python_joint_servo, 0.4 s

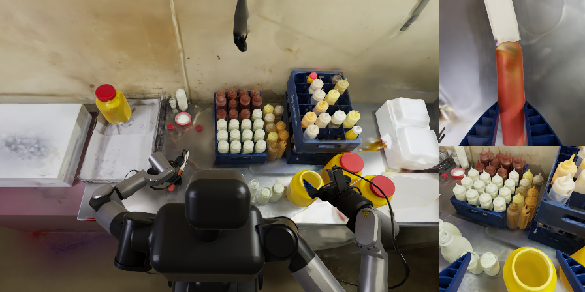R joints 62 -49 -71 -129 56 -57 43, 243 -421 401, 76 29 -59, 38 -92 3, 102. L joints -35 50 -50 -98 -130 -75 -112, 348 213 46, 10 -4 -99, -43 -90 0, 27. Camera -106 -34 1343, 46 0 -89, 0 -100 0
right.servo_j([1.087, -0.848, -1.233, -2.255, 0.984, -0.992, 0.746])
right.gripper.move(0.102)
left.servo_j([-0.615, 0.877, -0.866, -1.717, -2.274, -1.310, -1.958])
left.gripper.move(0.027)

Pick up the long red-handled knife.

left.servo_j([-0.624, 0.790, -0.876, -1.594, -2.328, -1.293, -2.170])
left.gripper.move(0.000)
